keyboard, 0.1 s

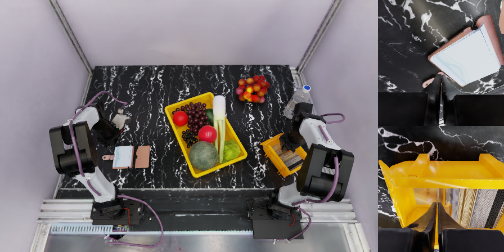R 397 903 412, 22 97 12, 46 1 -89, 1. L -347 929 427, 19 98 0, 83 -15 -54, 0. Camera 963, -1 86 50, 100 1 0

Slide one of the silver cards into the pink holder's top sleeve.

R> f1 x1
